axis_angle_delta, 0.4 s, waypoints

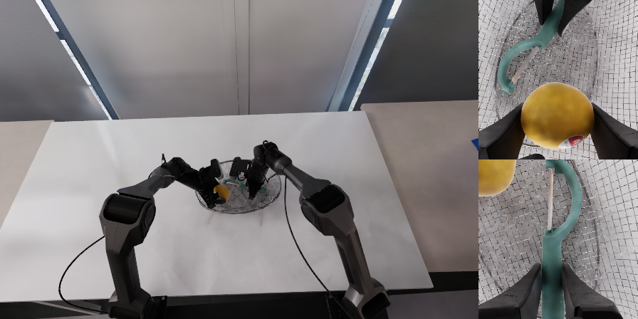R 399 -21 31, 1 20 -98, 97 -23 -4, 20. L 368 91 45, 3 -56 -83, -96 -25 13, 59. Camera -86 7 923, 56 1 -83, -1 -100 -2

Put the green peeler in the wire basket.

right position: 0.1 0.1 0.1; gripper: 3.8
left position: 0.0 0.0 0.0; rotation: -0.57 -0.03 0.82 0.1; gripper: 7.9
